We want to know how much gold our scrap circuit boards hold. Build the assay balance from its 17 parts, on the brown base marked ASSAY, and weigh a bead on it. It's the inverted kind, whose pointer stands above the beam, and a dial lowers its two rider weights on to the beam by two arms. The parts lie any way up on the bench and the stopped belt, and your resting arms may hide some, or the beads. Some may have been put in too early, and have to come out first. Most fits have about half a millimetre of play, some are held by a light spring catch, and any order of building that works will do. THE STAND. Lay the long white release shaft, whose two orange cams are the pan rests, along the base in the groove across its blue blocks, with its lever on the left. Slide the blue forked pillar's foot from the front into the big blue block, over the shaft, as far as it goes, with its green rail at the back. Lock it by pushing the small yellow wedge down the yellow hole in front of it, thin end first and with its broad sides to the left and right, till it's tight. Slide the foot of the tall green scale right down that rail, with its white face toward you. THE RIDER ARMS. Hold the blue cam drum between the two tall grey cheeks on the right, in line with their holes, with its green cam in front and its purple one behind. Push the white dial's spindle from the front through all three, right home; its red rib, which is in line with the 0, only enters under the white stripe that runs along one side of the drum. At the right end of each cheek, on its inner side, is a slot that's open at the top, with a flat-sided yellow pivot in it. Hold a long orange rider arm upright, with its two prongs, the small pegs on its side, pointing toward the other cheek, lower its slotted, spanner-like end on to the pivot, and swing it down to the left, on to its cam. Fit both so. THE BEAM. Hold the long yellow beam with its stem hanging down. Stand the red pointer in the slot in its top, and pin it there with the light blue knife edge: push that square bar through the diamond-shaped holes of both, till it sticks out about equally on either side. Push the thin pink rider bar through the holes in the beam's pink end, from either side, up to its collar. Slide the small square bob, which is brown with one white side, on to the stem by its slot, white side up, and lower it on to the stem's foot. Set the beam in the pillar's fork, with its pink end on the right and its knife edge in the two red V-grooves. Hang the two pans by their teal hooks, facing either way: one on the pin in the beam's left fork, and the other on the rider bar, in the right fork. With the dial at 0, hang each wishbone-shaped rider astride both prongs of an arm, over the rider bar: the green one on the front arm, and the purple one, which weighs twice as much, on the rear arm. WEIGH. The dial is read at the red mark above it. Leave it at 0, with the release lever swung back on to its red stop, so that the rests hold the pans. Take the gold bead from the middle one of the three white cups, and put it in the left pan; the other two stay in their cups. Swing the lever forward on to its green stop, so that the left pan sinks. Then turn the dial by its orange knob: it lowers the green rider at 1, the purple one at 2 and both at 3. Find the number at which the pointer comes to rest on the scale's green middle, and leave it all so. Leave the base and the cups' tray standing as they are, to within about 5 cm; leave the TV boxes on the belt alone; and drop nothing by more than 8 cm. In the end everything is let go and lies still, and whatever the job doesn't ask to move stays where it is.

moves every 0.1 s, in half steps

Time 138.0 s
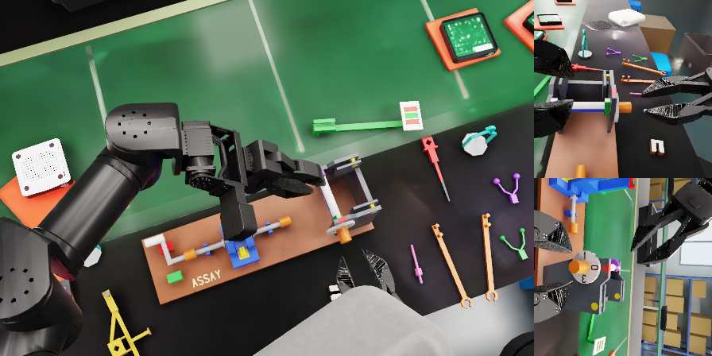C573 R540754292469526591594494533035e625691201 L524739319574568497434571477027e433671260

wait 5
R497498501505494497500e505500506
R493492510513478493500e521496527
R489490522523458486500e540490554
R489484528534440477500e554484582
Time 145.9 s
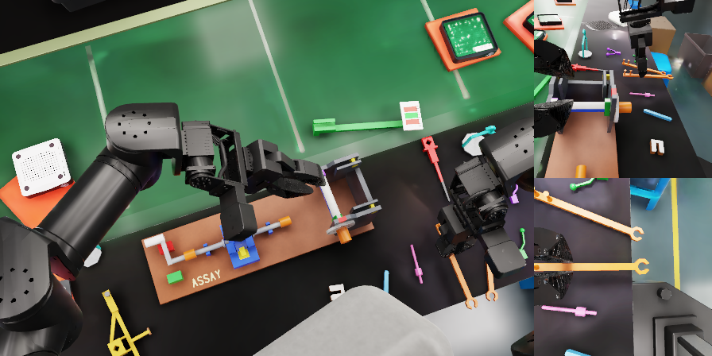C573 R592775294509597476405501469009e635674271 L524739319574568497434571477027e433671260

R501436504
R501462504
R500486506
hold
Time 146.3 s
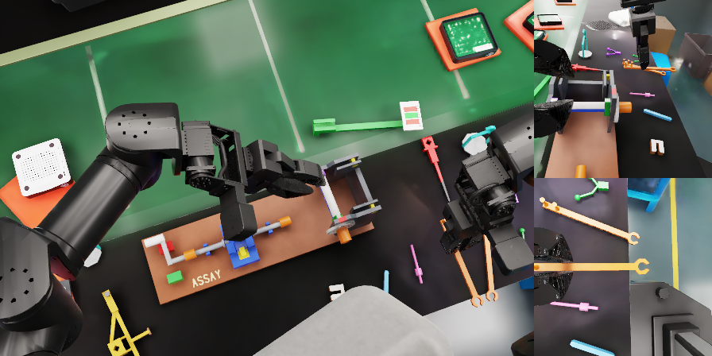C573 R592769295509597476405502469009e637670271 L524739319574568497434571477027e433671260

hold
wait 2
L480496496e487496494
L431484487e456486478
L375468472e421476457
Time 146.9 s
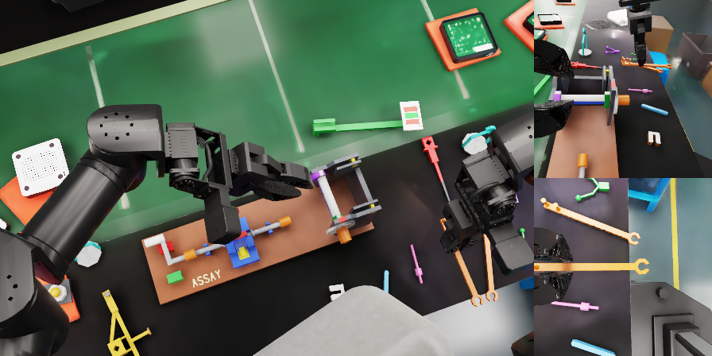C573 R592769295509597476405502469009e637670271 L514737316574567497434571478027e427669257

L341456459e402466436
L340448449e405462427
L367450449e423466430
L417466464e454478452
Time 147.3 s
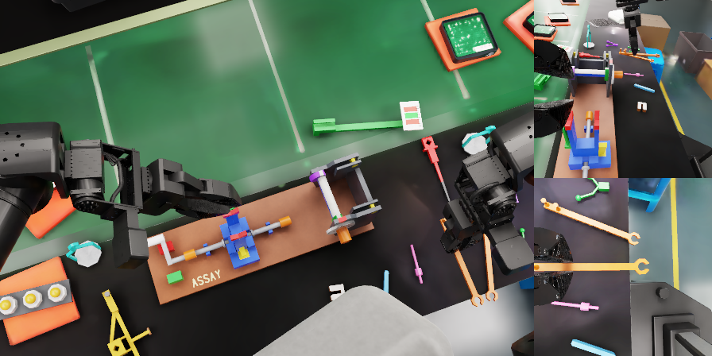C573 R592769295509597476405502469009e637670271 L485728307574568497434571477027e411663245

L469484484e481490480
L497494495
hold
hold
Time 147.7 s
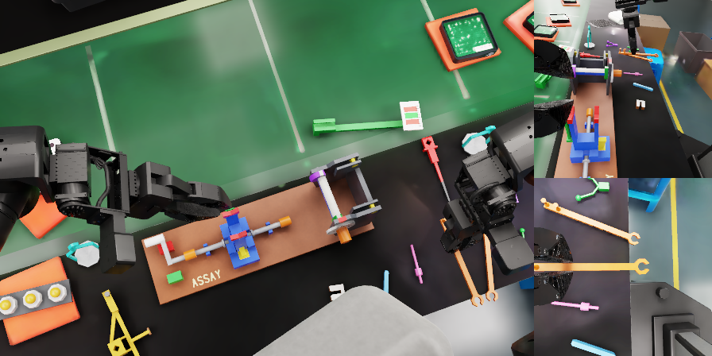C573 R592769295509597476405502469009e637670271 L483727306574568498434571477027e409662242

hold
R500502506503498499492e500498500
R502502521512496495492e501492503
R498498546524492491492e503484505
R493490565535488490492e504478508
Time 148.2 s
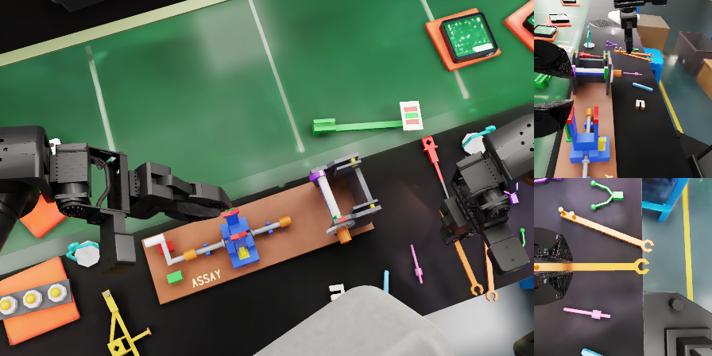C573 R592769302515598489406511467009e637668272 L483727305574568498434571477027e409662242

R480480584547486491492e506474506
R465464594554486496492e506470506
R443444596558484501492e507466504
R425422594560482508492e508466502
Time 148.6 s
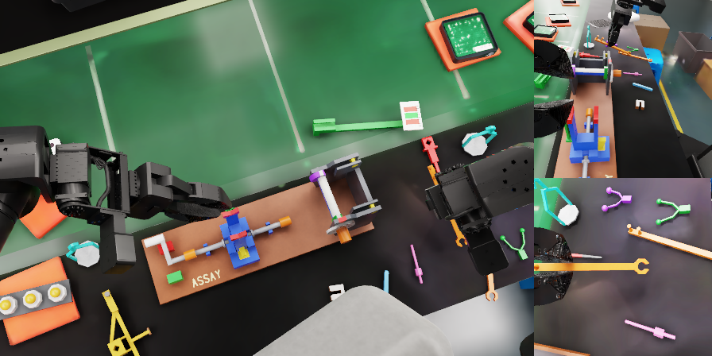C573 R584760323516594531410527466009e639661273 L483727305574568498434571477027e409662242

R406402582560482516492e509468499
R394388564558482522492e510468495
R390380539552482527492e511472493
R396380518543482530492e509476490
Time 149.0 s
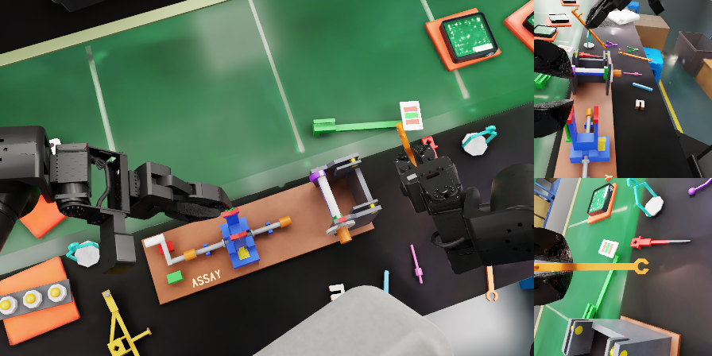C573 R562736336496574568409525466009e641656272 L483727305574568498434571477027e409662242

R411392504533484527492e509480490
R432414496525490522492e506488494
R458446493515494513492e503494497
R484480497507498504492e501496498
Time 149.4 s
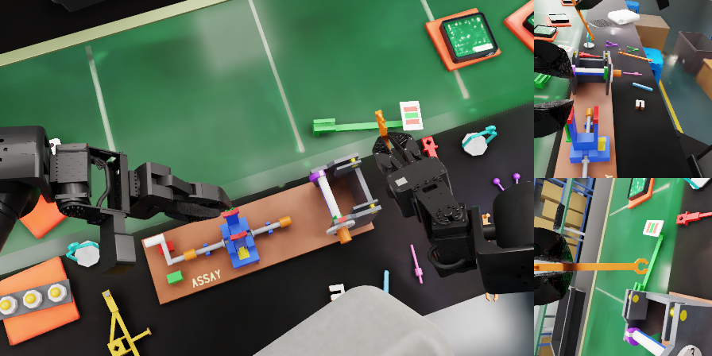C573 R551721335482561577409519464009e642653271 L483727305574568498434571477027e409662242

R497496501
hold
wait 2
R499498504e500500500
R496500511505502506491e499504502
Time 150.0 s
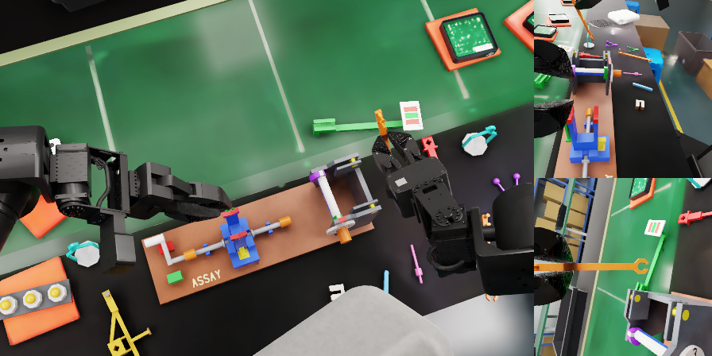C573 R550721336482560578409519464009e642653271 L483727305574568498434571477027e409662242

R495500522512506510491e496512505
R494508519515506511491e493518508
R490508514519504514491e491522510
R486506506518502516491e491522510
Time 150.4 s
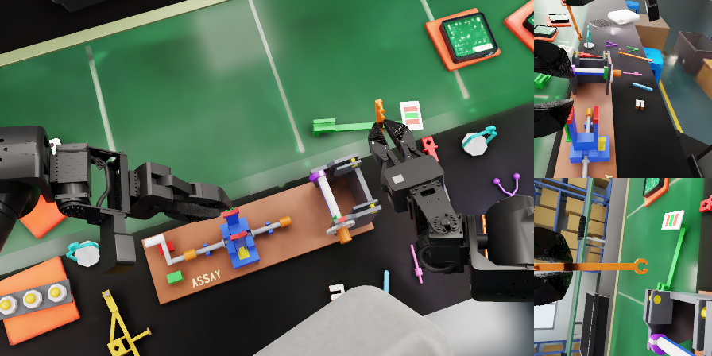C573 R548719341479545587405513470009e641657272 L483727305574568498434571477027e409662242

R483506495517500518491e488524511
R479502485519498519491e488522511
R479502475516494517491e489520509
R478502470510492516491e492516506
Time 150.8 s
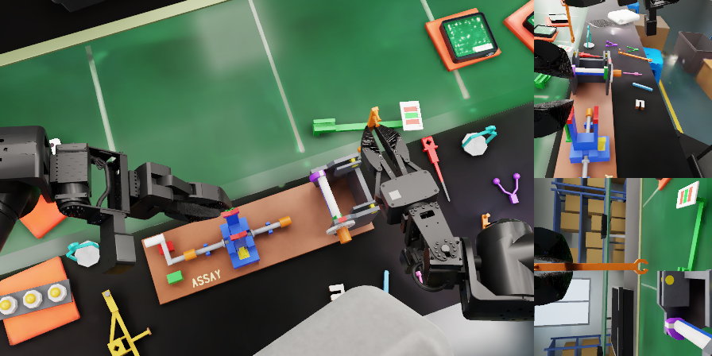C573 R544717339473531591405504470009e639660274 L483727305574568498434571477027e409662242

R484502472509494511491e494512506
R489502480505496506491e494510505
R494506492e497502501
hold
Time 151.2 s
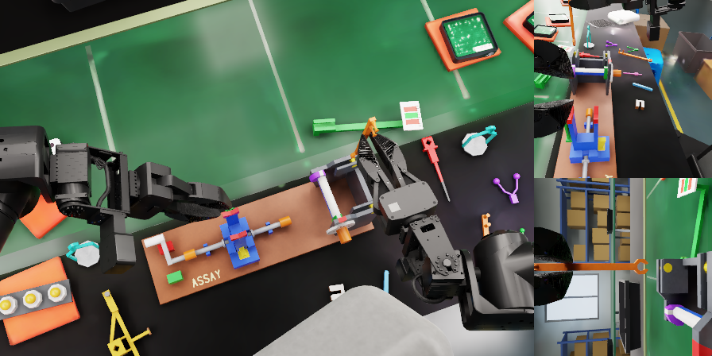C573 R542717335468526591405500467009e638662274 L483727305574568498434571477027e409662242

hold
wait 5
R500504500
R500508500
R501510498
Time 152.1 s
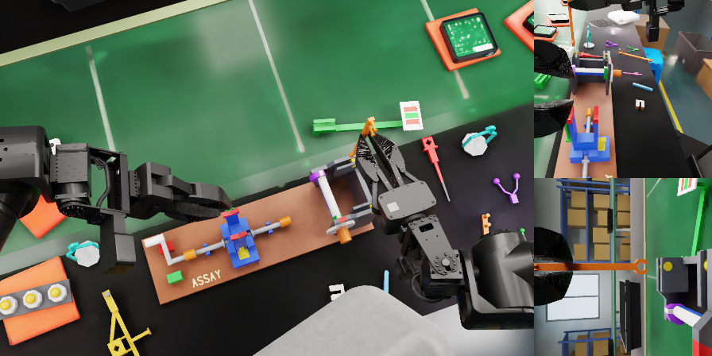C573 R542717335468525591406500467009e638662275 L483727305574568498434571477027e409662242

R501512496
R501512498
R503510499
R503508499
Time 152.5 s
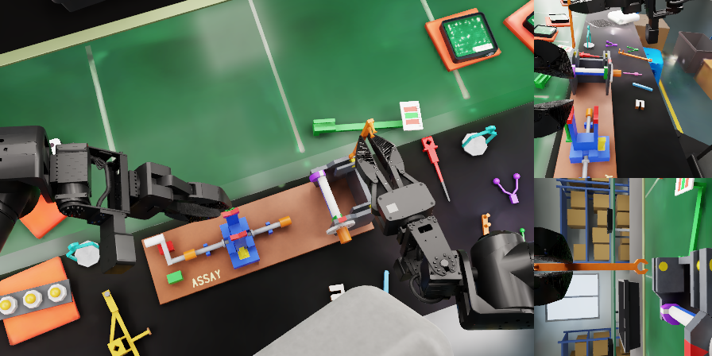C573 R542719335468525591406500467009e637663275 L483727305574568498434571477027e409662242

R501510498
R501508498
R501506496
R501504496
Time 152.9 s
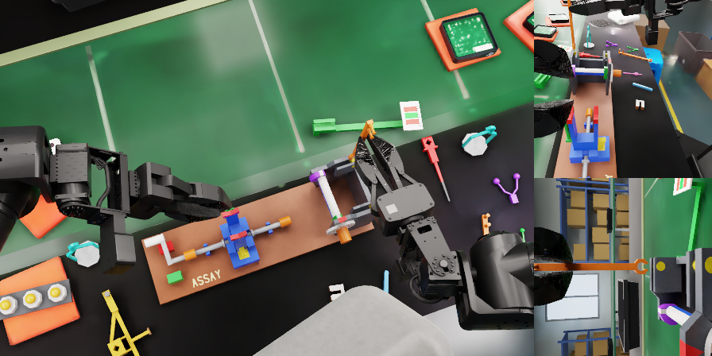C573 R542720335468525591406500467009e637664275 L483727305574568498434571477027e409662242

R501504498
hold
hold
hold
hold
hold
R501500498
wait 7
R502504501
R502506501
R502510501
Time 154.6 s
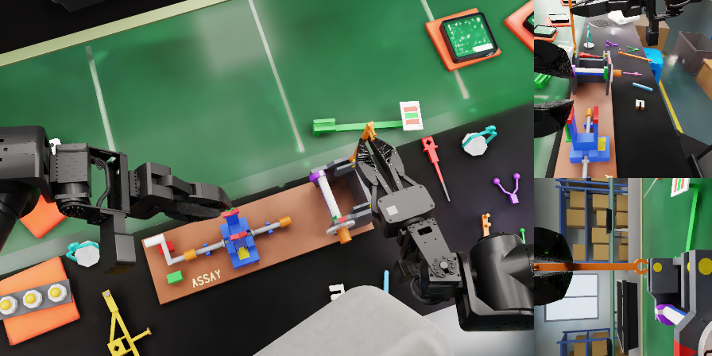C573 R542721335468525591406500467009e637664275 L483727305574568497434571477027e409662242

R498510499
R498510499
R500510500
R500510500
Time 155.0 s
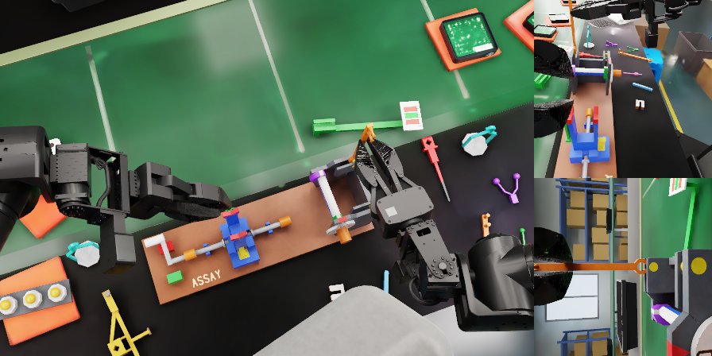C573 R542723335468525591406500467009e636665276 L483727305574568497434571477027e409662242

R500512500
R500512500
R500512500
R500512500
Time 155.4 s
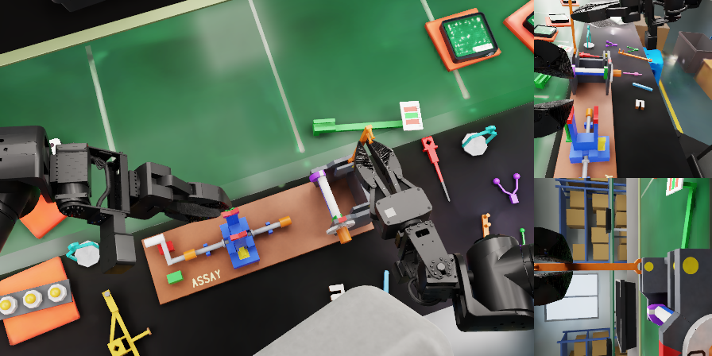C573 R542724335468525591406500467009e635666276 L483727305574568497434571477027e409662242

R500512500
R500510500
R500510500
R500508500
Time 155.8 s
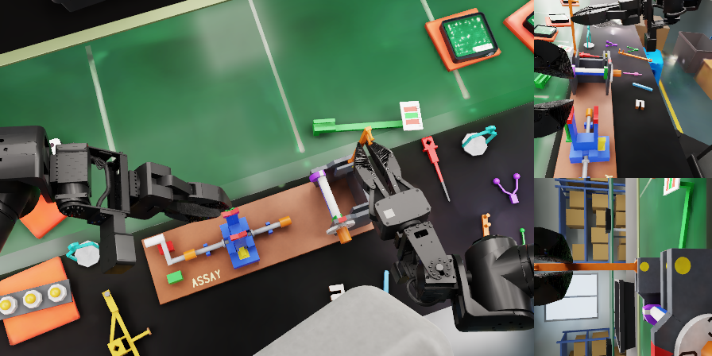C573 R542726335468525591406500467009e635667277 L483727305574568497434571477027e409662242

R500506500
hold
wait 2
R489502496504500487491
R477502493508500475491
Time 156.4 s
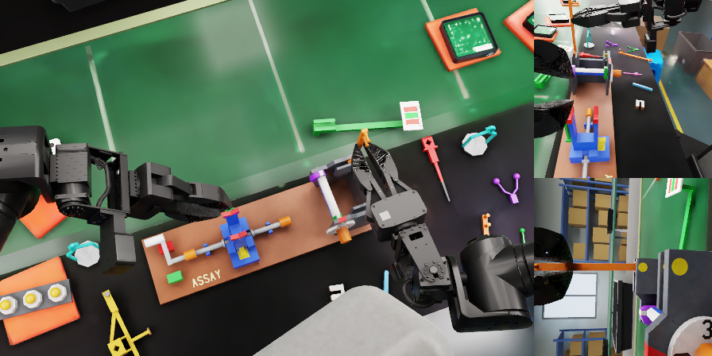C573 R541726334470525592406507467009e633668278 L483727305574568497434571477027e409662242

R479502494506500479492
R479504494506500479492
R475506492508500473492
R479506494507500477492
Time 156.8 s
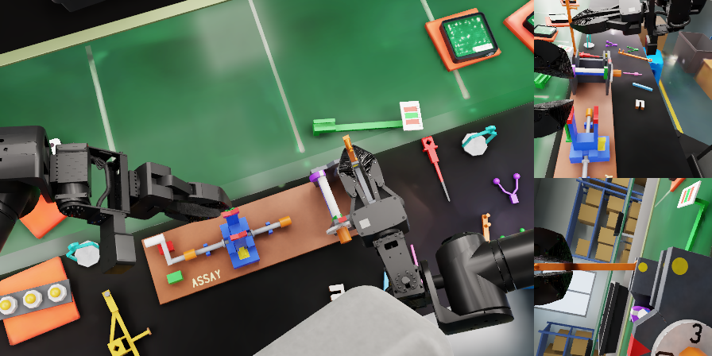C573 R537727333474525593408524468009e628671282 L483727305574568497434571477027e409662242

R479506494507500477492
R477510493508500473492
R481508494506500479492
R481510494507500477492
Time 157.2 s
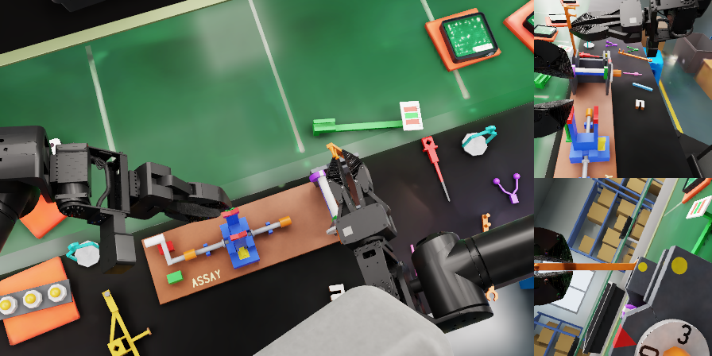C573 R533728331478523595414541470009e621674287 L483727305574568497434571477027e409662242

R477512493509500471492
R480510496506500479492e471528506
R482512497506500479492e473532498
R480516496508500473492
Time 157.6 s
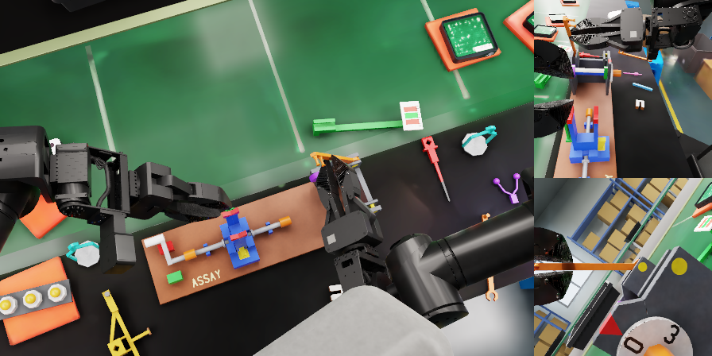C573 R528731330483521596425560473009e613681290 L483727305574568497434571477027e409662242

R484514497506500479492
R484514497509500478492
R482518497511500472492e472554477
R486516498506502479492e487558462
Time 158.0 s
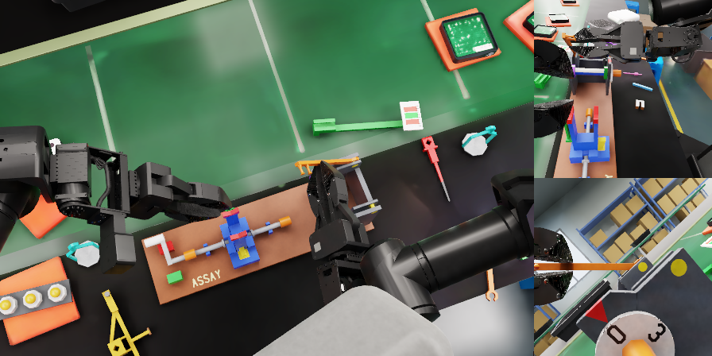C573 R525735328485517597437575477009e605688289 L483727305574568497434571477027e409662242

R490516499506504481492
R487518496508502475492
R489516496508502480492
R492516500507502483492
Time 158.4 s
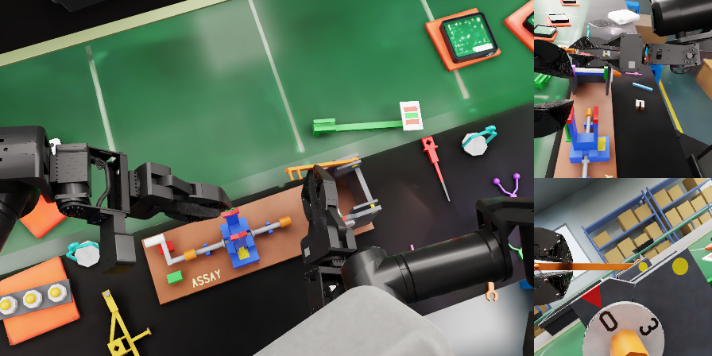C573 R522738328488514598449584482009e602698282 L483727305574568497434571477027e409662242

R492518500506502481492
R492516498506502481492e481534467
R494512498505502485492
R496512499504500487492
